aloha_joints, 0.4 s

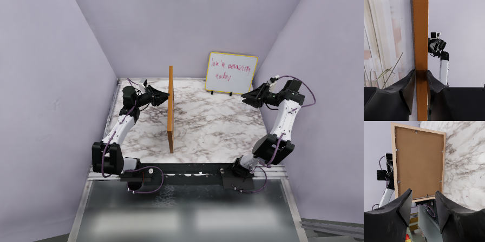R joints -30 86 91 -67 -69 14, 313 -301 333, 62 72 -32, 1 -41 -91, 41. L joints -7 75 52 21 52 -88, 331 113 324, 52 -85 -3, 1 -3 100, 20. Camera -187 38 959, 49 -1 -87, 0 -100 1
[-0.115, 1.301, 0.912, 0.360, 0.909, -1.539, 0.23, -0.524, 1.494, 1.588, -1.172, -1.196, 0.240, 0.47]

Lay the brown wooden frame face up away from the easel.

[-0.329, 1.357, 1.134, -0.065, 0.618, -1.295, 0.00, -0.524, 1.494, 1.588, -1.172, -1.196, 0.240, 0.47]
